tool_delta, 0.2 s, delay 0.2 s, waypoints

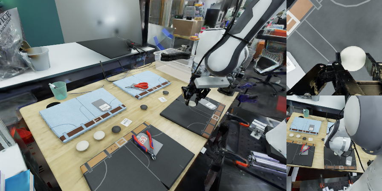R 277 409 564, 3 100 0, -99 3 -11, 43. Camera 481, 4 56 83, 100 -7 0

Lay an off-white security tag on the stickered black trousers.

R565496495496499500459
